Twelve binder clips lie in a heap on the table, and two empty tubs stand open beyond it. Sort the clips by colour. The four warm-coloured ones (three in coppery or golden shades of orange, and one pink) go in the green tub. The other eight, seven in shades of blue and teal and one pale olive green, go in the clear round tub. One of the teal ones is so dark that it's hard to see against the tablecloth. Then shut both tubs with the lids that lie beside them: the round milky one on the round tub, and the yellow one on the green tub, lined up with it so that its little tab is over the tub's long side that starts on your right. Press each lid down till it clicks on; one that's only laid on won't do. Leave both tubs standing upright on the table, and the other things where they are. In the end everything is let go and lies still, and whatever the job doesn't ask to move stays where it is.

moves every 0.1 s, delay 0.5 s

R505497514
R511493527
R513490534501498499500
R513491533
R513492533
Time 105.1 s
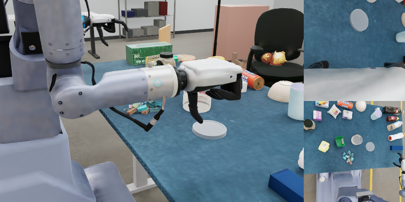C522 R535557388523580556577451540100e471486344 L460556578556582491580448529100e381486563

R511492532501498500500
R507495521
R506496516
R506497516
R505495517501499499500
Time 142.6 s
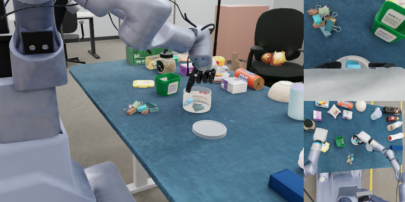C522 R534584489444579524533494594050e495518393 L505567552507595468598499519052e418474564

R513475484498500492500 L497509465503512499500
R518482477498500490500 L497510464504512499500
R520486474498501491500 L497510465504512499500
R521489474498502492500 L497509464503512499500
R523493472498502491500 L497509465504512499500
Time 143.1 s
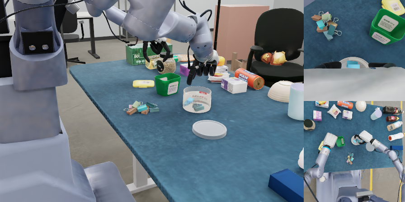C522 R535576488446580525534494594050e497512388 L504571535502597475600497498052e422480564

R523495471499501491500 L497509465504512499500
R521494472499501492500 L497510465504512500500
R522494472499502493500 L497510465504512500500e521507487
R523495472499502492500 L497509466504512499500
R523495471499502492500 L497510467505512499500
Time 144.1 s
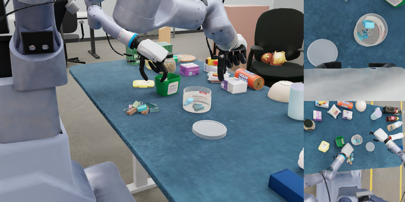C522 R556565462474595520534489593050e494507372 L502580501498600491589497455052e437490555

R512498484500501496500 L498512484503507500500
R509498487500501497500 L500510494502503500500
R510498486500501496500 L500511498
R510498486500501496500 L499511498500501500500
R508499489 L499509499
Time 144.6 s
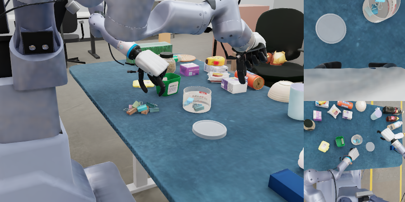C522 R568562448489598517534487593050e491510369 L501587486499600499578500438052e444495548

R506499492500501498500 L499507500
R505498493 L499506500
R504499494500500498500 L499506499500501500500
R505499493 L499506499
R505499494500501498500 L499506500
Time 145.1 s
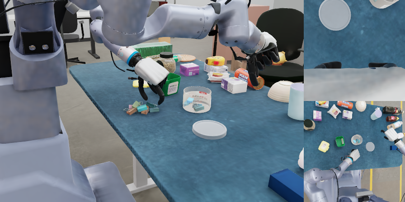C522 R573561441496599517534486593050e489511369 L501593482500600501575501434052e446499545

R504498495 L499505500
R502499497 L499503500
R501500498
hold
hold
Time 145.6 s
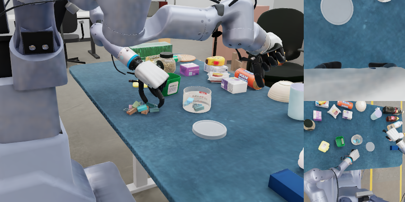C522 R576561438499599516534485593050e489512369 L501595482500600501575501433052e445502544

hold
hold
hold
hold
hold
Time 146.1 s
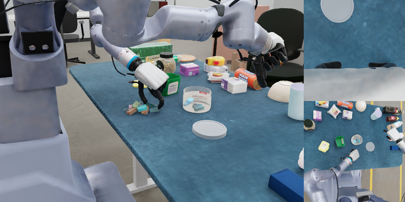C522 R577560437500599516535485593050e489512369 L501596482500600501575501433052e445502544

L500500500500500500491
L499500500500500500491
L499500500500500500481
L500500499500500500481
L500500499500501500481
L500500499500501500483
L501499500501500500487
L501499501501500500491
hold
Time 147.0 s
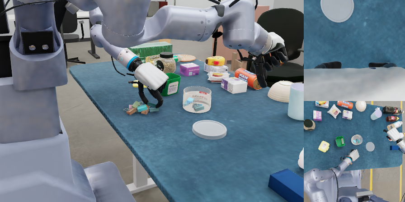C522 R577560437501599516535485592050e489512369 L501596482500600501575501433033e445503544

hold
hold
hold
L500496501496493502540
L500491501493487503540
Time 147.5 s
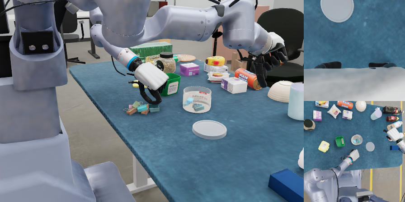C522 R577560437501599516535485592050e489512369 L501596482500600502574501433000e445502544

L501489502491485503540
L501491502491485504523
L502493504491484504511
L503494504491484504500
L502496505491484504500
L502496505491484504500
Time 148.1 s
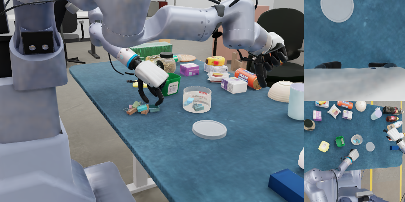C522 R577560437501599516535485592050e489512369 L500594483497600495581500442037e445502545

L501498503494490502500
L501498502494491502500
L501499504492487504500
L502499504495490503500
L501499500498497500500
